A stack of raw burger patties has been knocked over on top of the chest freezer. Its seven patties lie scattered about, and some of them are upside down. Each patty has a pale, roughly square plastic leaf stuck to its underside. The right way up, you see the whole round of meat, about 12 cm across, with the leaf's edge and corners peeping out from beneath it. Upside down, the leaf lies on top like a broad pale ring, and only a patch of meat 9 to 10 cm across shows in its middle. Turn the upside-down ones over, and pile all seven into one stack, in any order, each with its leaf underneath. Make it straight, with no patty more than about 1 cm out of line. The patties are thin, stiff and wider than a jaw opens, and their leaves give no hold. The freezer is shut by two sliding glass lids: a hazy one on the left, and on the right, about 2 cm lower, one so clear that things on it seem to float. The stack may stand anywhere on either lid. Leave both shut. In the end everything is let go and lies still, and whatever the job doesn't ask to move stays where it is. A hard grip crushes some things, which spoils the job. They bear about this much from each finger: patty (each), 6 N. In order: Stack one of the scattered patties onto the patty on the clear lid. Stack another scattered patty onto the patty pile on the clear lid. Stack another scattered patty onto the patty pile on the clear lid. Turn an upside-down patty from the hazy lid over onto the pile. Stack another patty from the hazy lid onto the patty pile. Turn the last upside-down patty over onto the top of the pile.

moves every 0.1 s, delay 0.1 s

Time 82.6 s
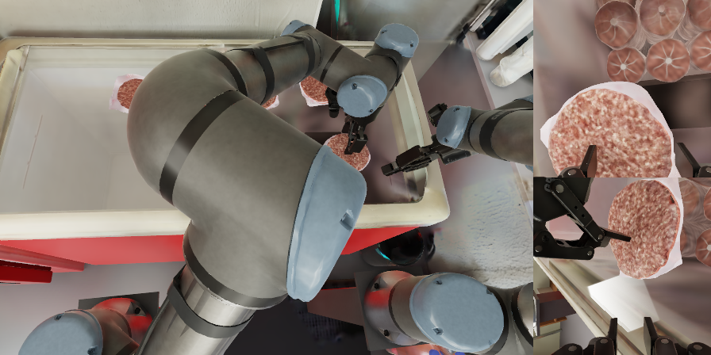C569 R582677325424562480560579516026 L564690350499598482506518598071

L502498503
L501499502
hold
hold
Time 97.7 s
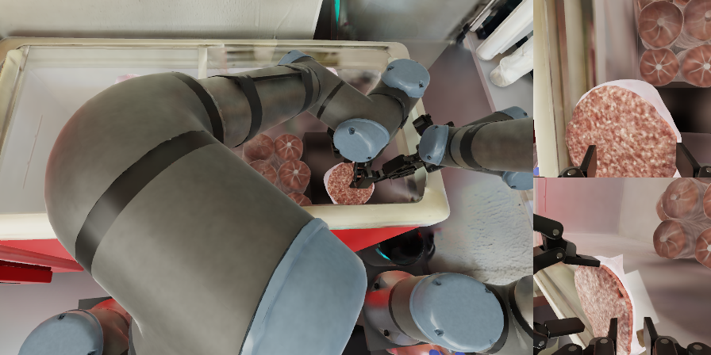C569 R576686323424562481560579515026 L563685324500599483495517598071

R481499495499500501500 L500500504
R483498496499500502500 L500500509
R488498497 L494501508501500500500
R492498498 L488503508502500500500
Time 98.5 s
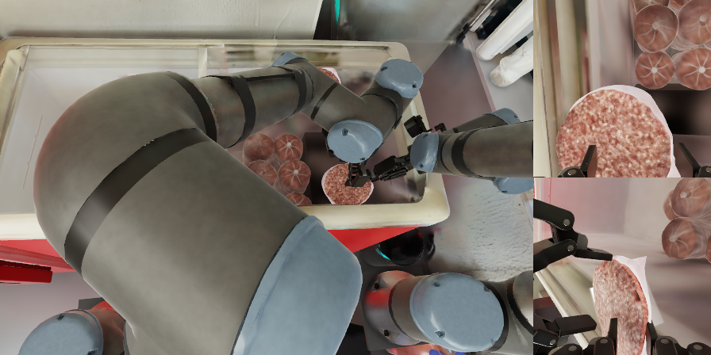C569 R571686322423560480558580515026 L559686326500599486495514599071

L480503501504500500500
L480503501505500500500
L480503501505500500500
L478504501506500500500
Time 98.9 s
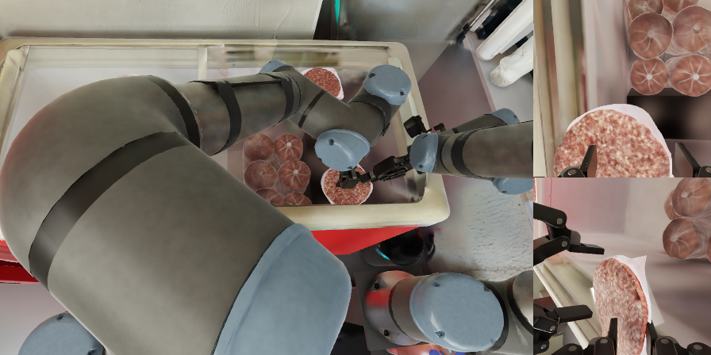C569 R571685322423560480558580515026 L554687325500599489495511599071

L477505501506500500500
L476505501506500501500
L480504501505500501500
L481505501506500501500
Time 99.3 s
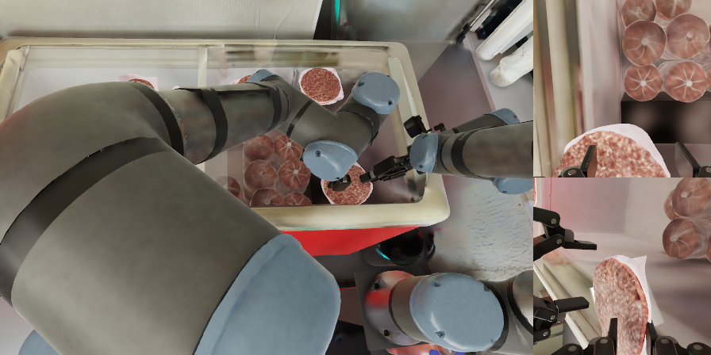C569 R571686322423560480558580515026 L548688325500600494495506600071

L481507501506500500500
L480508501507500500500
L481511502506500500500
L484512502504500500500
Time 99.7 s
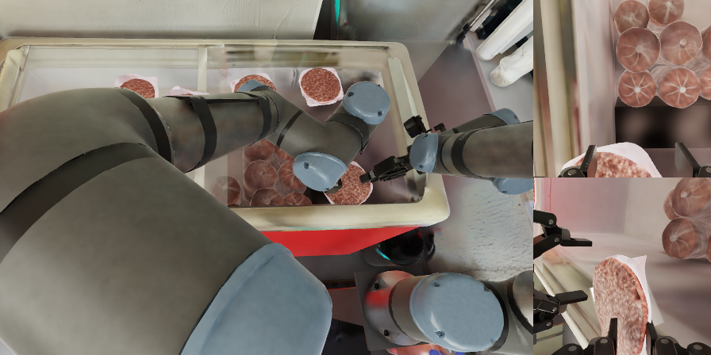C569 R571686322423560480559580515026 L544690325500600499495501600071

R495500499 L488510502
R491500498 L492507502
R487500498 L495504501
R484500497 L497503501
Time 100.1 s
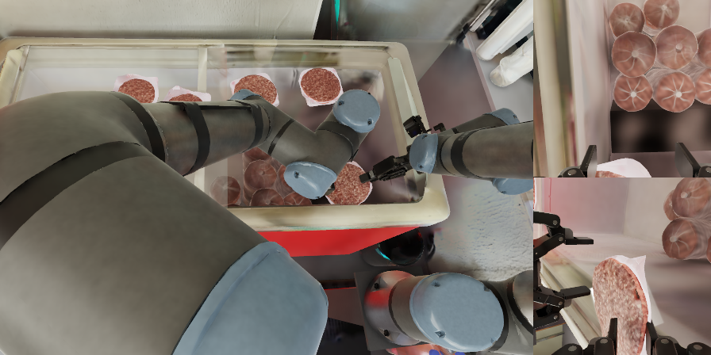C569 R570686322423560480559580515026 L542692325500600501495499600071

R484500497 L498502501
R487500497 L499501501
R489498497499500503500
R490496497498500506500
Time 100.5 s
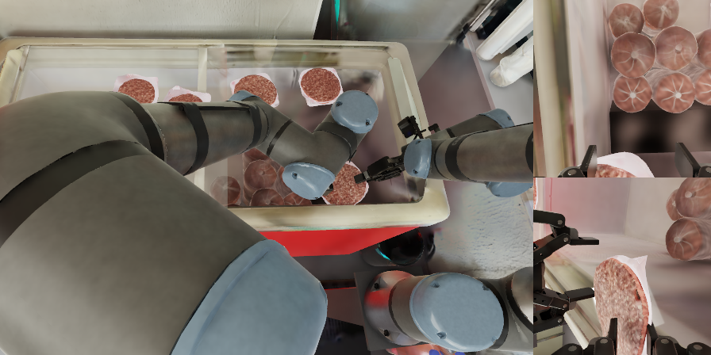C569 R567685321423560480558580515026 L541692325500600502495498600071

R491494497498500508500
R491494496498500509500
R492494498498500508500
R492495498498500508500
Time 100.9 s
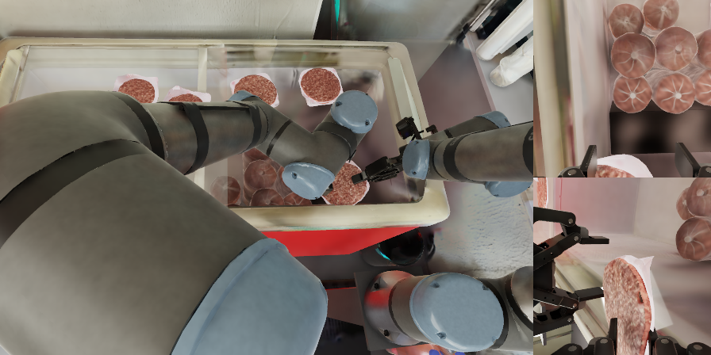C569 R564684321419555480553584514026 L541692325500600501495499600071

R493496498498500507500
R493497498498500506500
R494497498498500506500
R494497498498500505500
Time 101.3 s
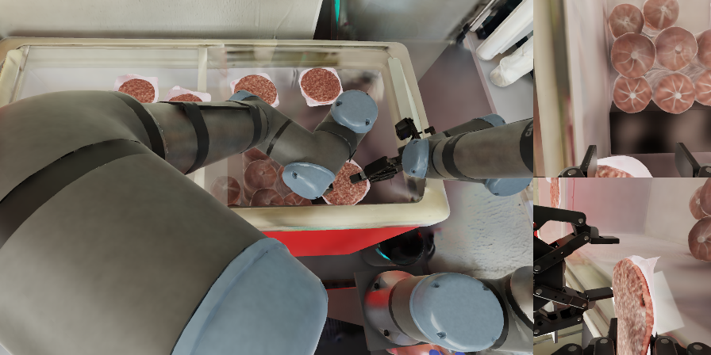C569 R563683320416550479548587512026 L541692325500600501495499600071

R496498499499500504500
R496499499499500503500
R496499499
R496499499499500502500
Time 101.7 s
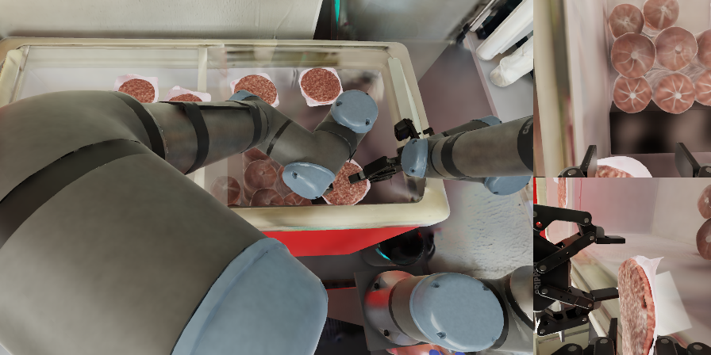C569 R562683320415547478546588512026 L541692325500600501495499600071

R496499499499500503500
R495499498
R495499498
R495499498499500503500
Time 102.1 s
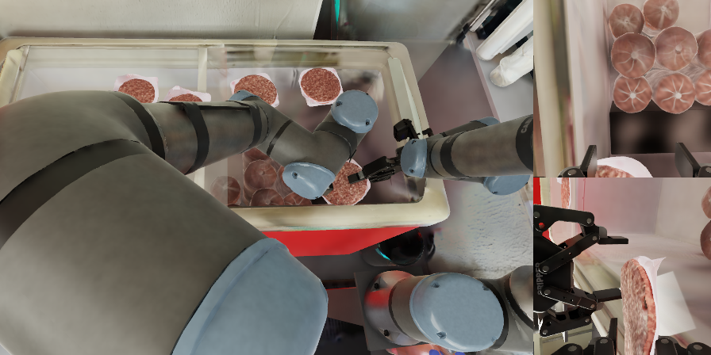C569 R561682320414545478544589511026 L541692325500600501495499600071

R495500498
R495500498
R495500498499500503500
R496500498
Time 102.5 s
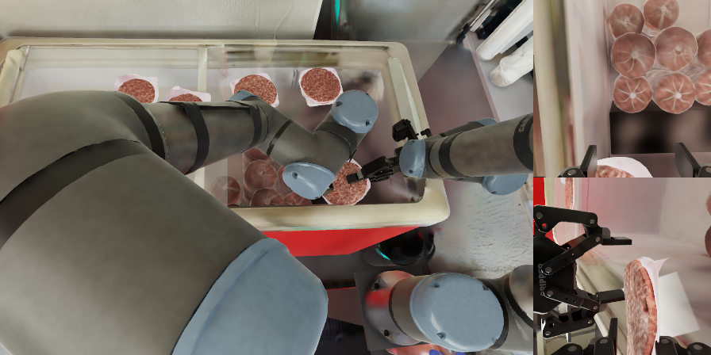C569 R560682320413544478542590511026 L541692325500600501495499600071

R497500498
R498500498
R498500498
hold
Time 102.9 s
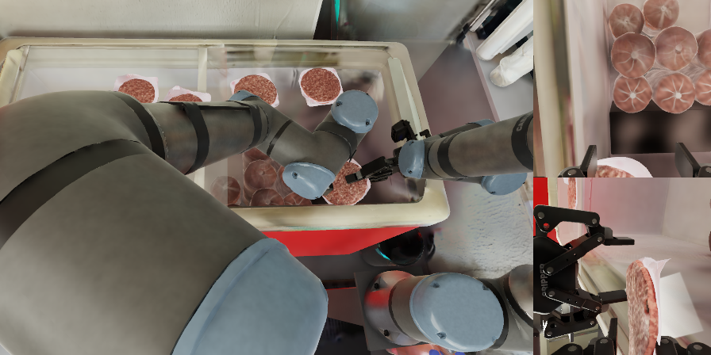C569 R559682319412542478541591510026 L541692325500600501495499600071

hold
hold
hold
hold
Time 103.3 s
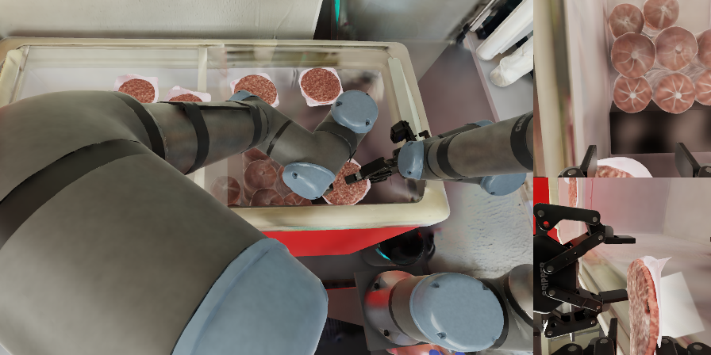C569 R559682319412542478541591510026 L541692325500600501495499600071

hold
R501500501500500500486
R501500501500500500486
R501500501500500500486
hold
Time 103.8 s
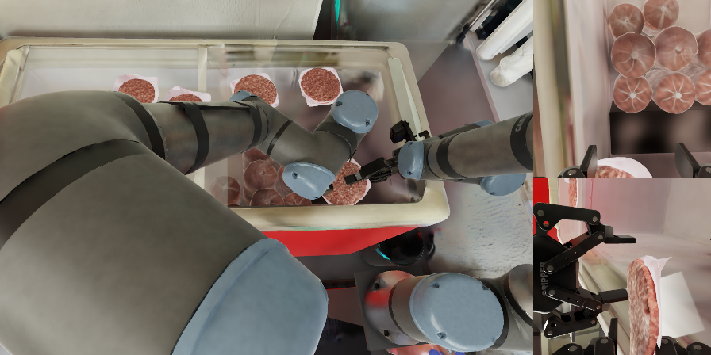C569 R559682319412542478541591510013 L541692325500600501495499600071

hold
hold
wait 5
R500495500499500503500 L494495500
R500489500499500505500 L488489500
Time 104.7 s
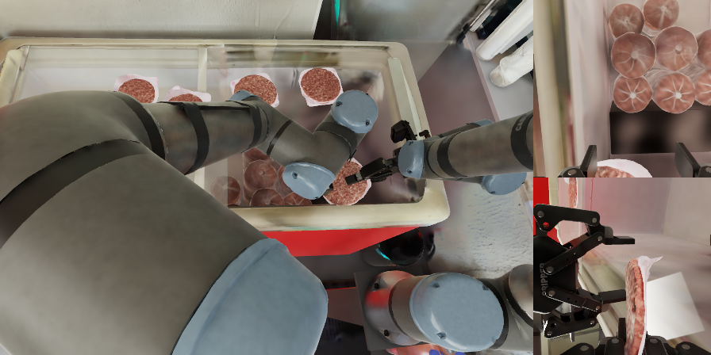C569 R559682319412542478541591510012 L541692325500600501495499600071

R503477501498500509500 L479478499
R507467502497500511500 L473468499
R510458503497500513500 L469460498
R513453504497500513500 L466455498
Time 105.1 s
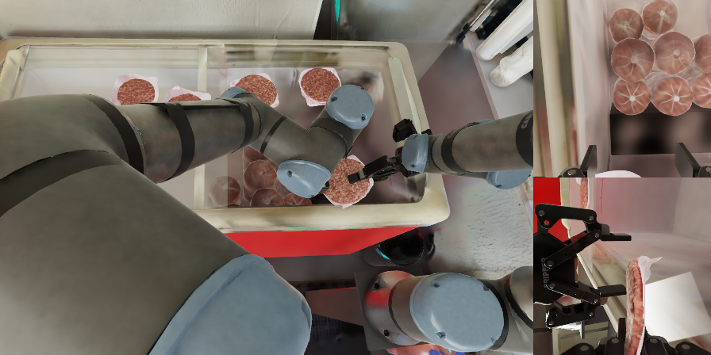C569 R560677319409535477534594508012 L536686325500600502495498600071

R510462503498500510500 L474465498
R507473503499500507500 L482476499
R504484502499500504500 L489487499
R502491501 L494494500
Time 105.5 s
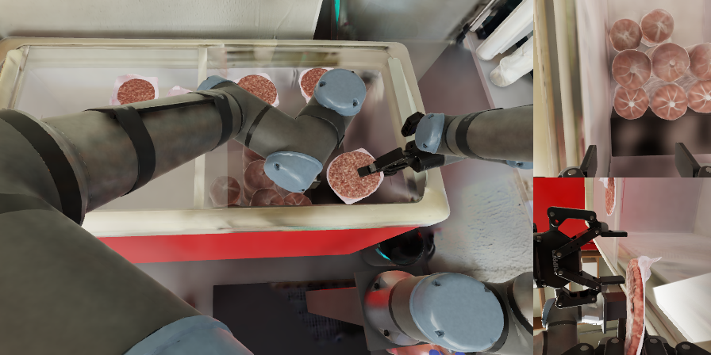C569 R562668320407527476526596507012 L530678325500600502495498600071

R501495501 L497497500
R501497501
hold
hold
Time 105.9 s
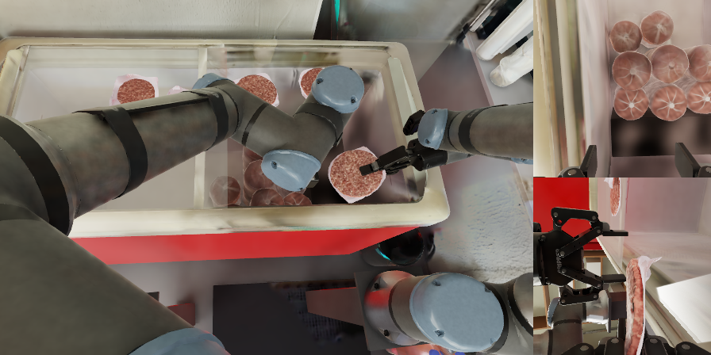C569 R563667320407526476525597506012 L530677325500600501495499600071

hold
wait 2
R499502506
R499505522500502499500
R497509547500505497500
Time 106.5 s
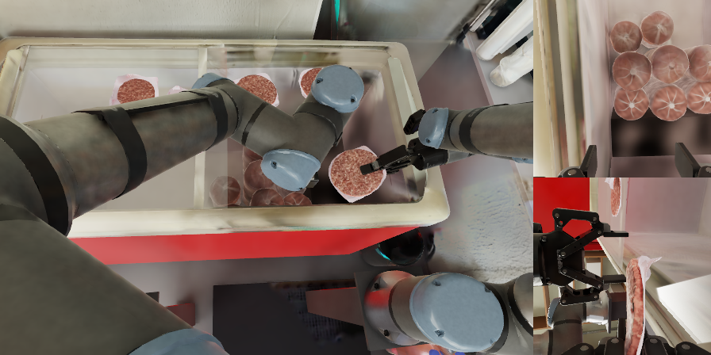C569 R563667321406526476525597506012 L530677325500600501495499600071

R495513575500507496500
R492516601500509495500
R488517622501511495500
R484517634501512497500
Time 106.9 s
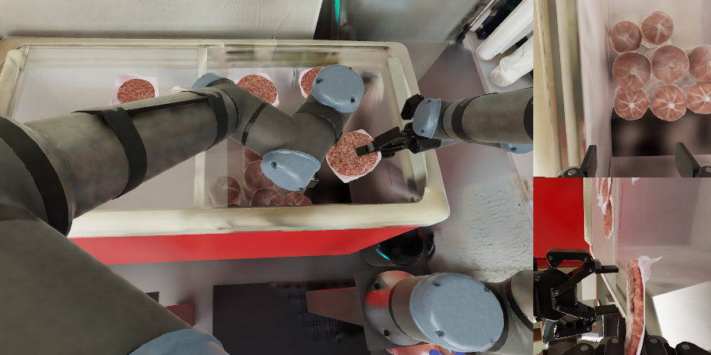C569 R562670340406530482529595505012 L530677325500600501495499600070

R486513605500510498500
R482511605500510500500
R479509601500510501500
R476508601500509502500
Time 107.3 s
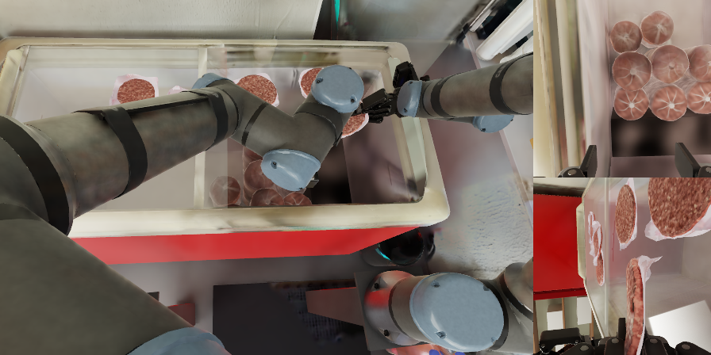C569 R558673368405531491531595503012 L530677325500600501495499600071

R475506594500508503500
R476505579500507504500
R481504558500505504500
R487503537499503503500
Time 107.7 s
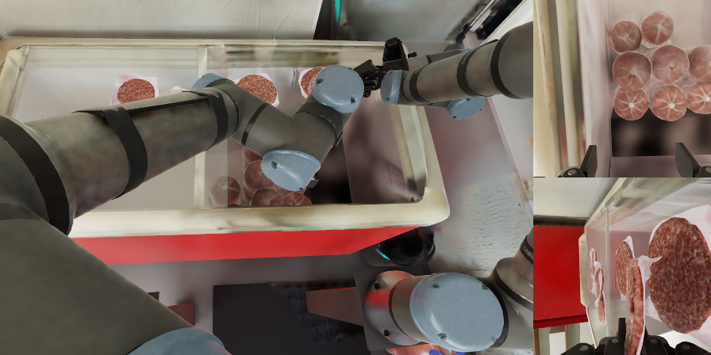C569 R553674390404529498529596501012 L530677325500600501495499600071

R492502521
R495502510
R497502505
R498502502
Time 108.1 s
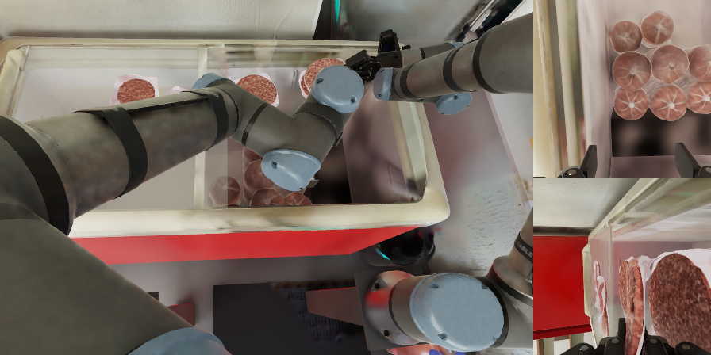C569 R551675395404527499527596500012 L530677325500600501495499600071

hold
hold
hold
hold
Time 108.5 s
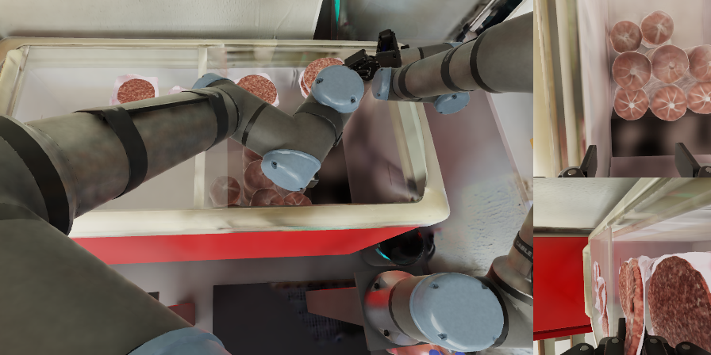C569 R551675396404527499527596500012 L530677325500600501495499600070

hold
R500504499500500498500
R500514499501500494500
R500518499501500492500
R500517499500500493500
R500512499500500495500
R500507500
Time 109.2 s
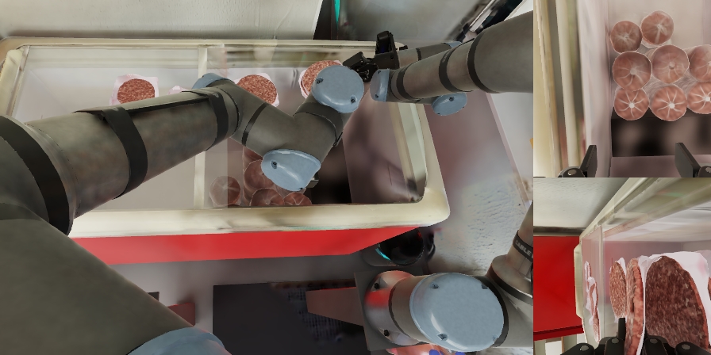C569 R551679395405533499533595500012 L530677325500600501495499600070

R500504500
R500502500
hold
hold
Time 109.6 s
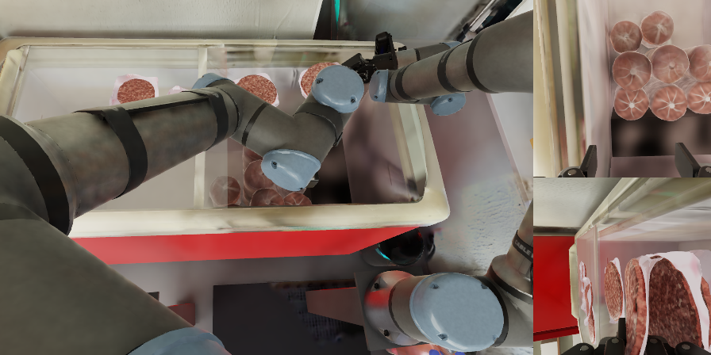C569 R551680395406534499534594500012 L530677325500600501495499600070

hold
hold
R499497500500500500514
R498494499500500500514
R499500499500500492514
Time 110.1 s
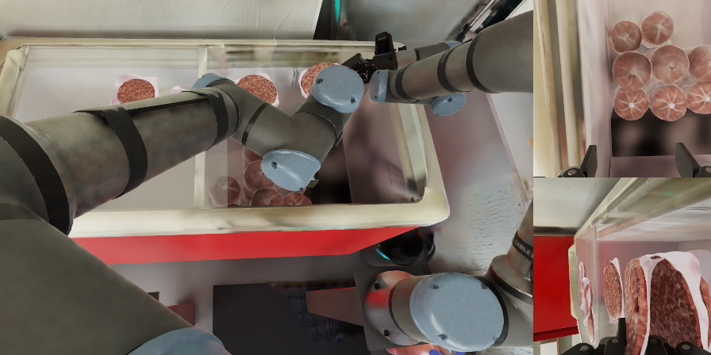C569 R551680395406534499534594500012 L530677325500600501495499600071

R500506500501500484514
R507507500501500481500
R513506501501500481500
R519503501501500483500
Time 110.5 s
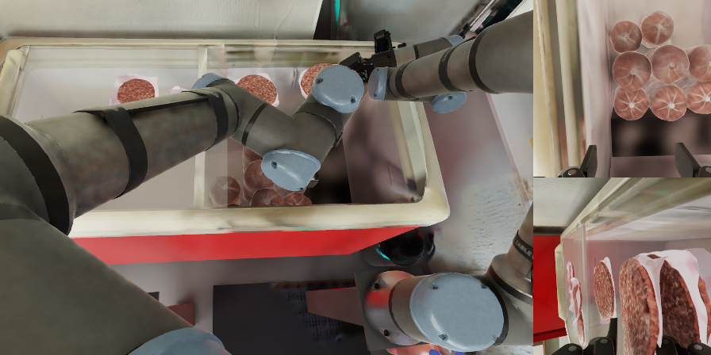C569 R551681395411545499545589500026 L530677325500600501495499600070

R522501501500500484500
R524500501500500486500
R525500501500500488500
R526499501501500490500
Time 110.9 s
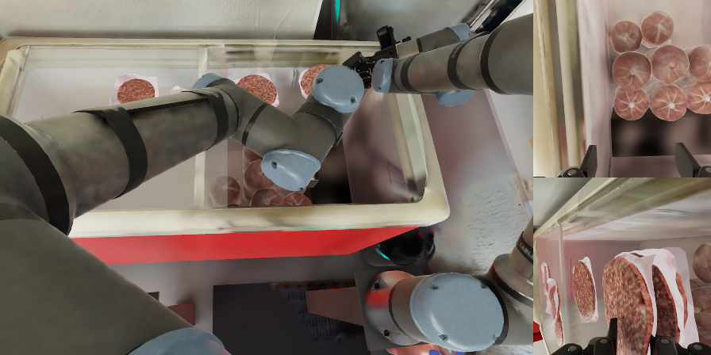C569 R556682395417556498556583500026 L530677325500600501495499600070

R526499501501500491500
R522498501501500493500
R522492501501500494500
R522485502501500495500
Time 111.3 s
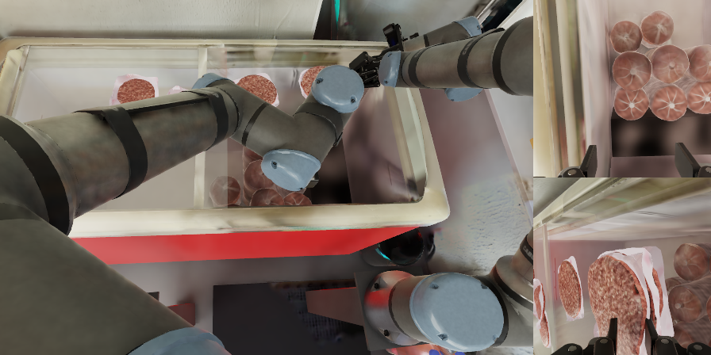C569 R562682395421562499562579500026 L530677325500600501495499600070

R522464502501500495500
R521445502501500494500
R516450501500500495500
R511461501500500496500
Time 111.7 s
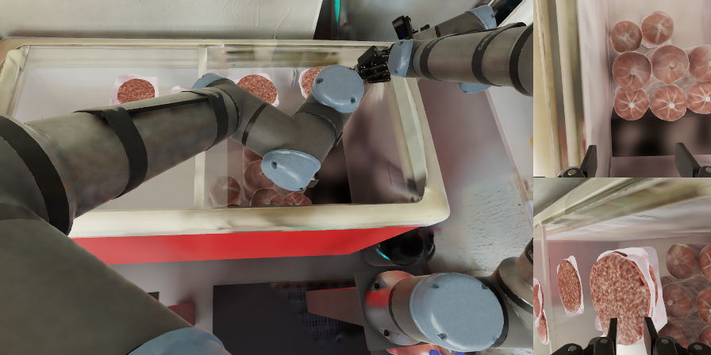C569 R567674396424565499565576501026 L530677325500600501495499600070

R507476500
R504486500
R503492501
R502495501
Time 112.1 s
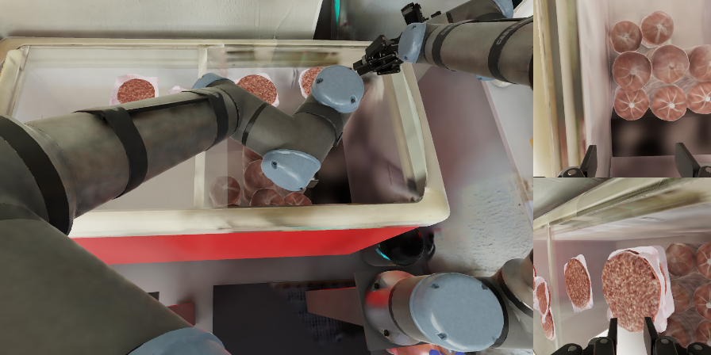C569 R568669395426567498567574500026 L530677325500600501495499600070

R501497501
hold
hold
hold
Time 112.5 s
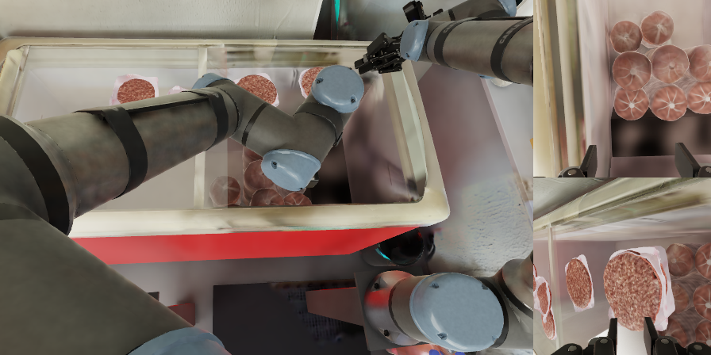C569 R569668396426567499567574501026 L530677325500600501495499600070

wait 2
L500500506
L498498523499500501500
L495497549497500501500
L489496578494500502500
L480496605492500501500
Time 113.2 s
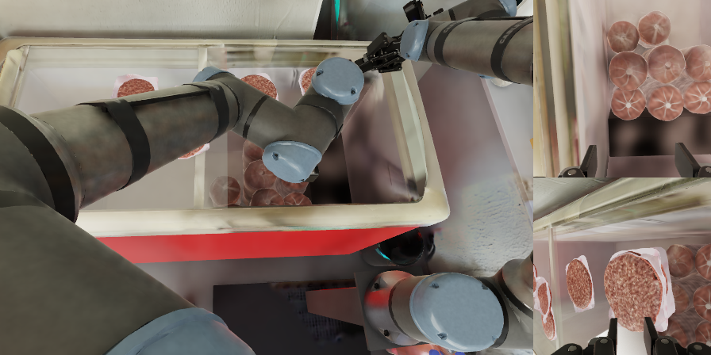C569 R569668396426567499567574501026 L529676332499600500495500600070

L469496625491500501500
L472498601492500500500
L461499607492500500500
L452501608491500499500
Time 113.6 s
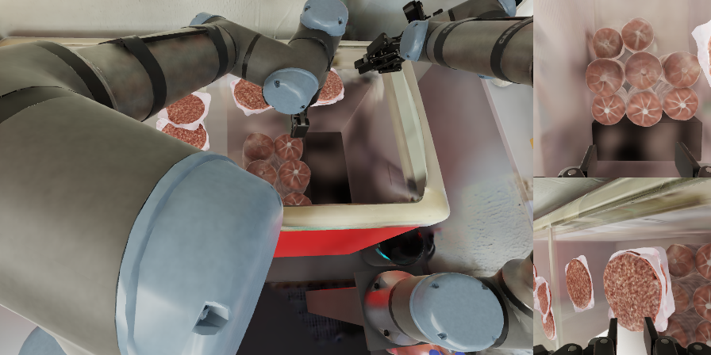C569 R569668396426567499567574501026 L523675359499600494495506600070

L442502612491500499500
L451502587492500499500
L449503579493500498500
L452504566494499498500
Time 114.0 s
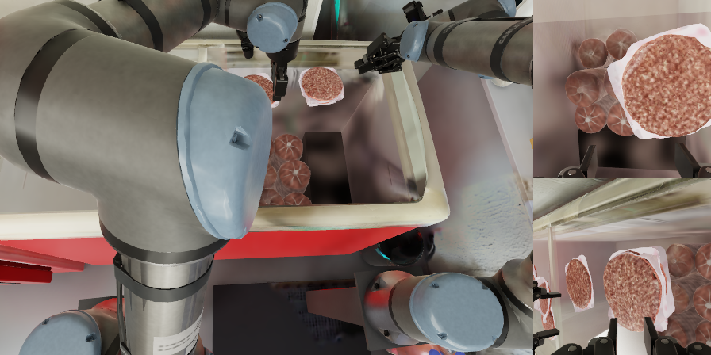C569 R569668396426567499567574501026 L511675383499599487496513599070

L459504552495499498500
L470504536496500499500
L481504521
L490503511
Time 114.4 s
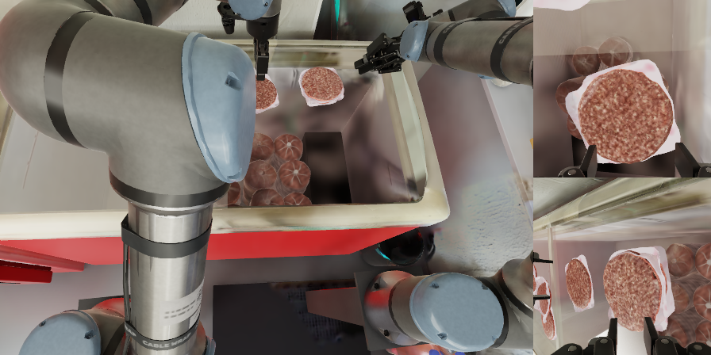C569 R569668396426567499567574501026 L503675395501599483495517598070

L495503505
L498503502
L499503501
L499502500
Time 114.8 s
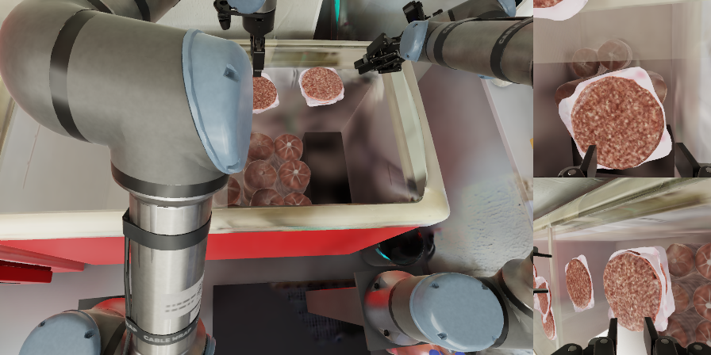C569 R569668396426567499567574501026 L502675397501598483496517598070

hold
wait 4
R490501493500498500500
R465506473500493501500
R433512441500485502500
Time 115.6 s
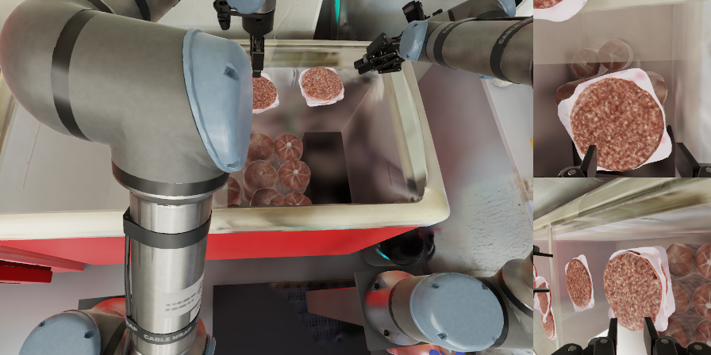C569 R566668393426567497567574502026 L501676396501598482496518598070

R403518403500477504500
R416515413500479503500
R408517387500475504500
R434512413499481503500
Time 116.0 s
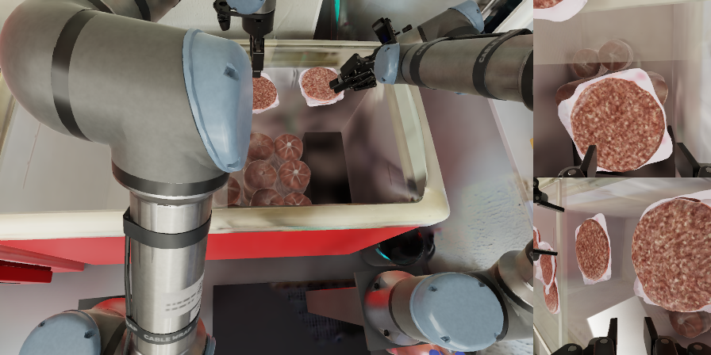C569 R546672375426565486564576512026 L501676396501598482496518598070

R431514389499477503500
R436515374499475503500
R451512396499479503500
R459511395499480503500
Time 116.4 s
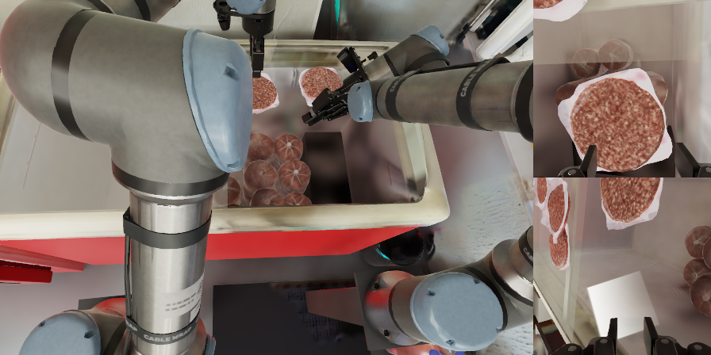C569 R530675349428563471559577523026 L501676396501598482496518598070

R472508416499484502500
R482505440499489502500
R490503462500493501500
R495502479500496501500
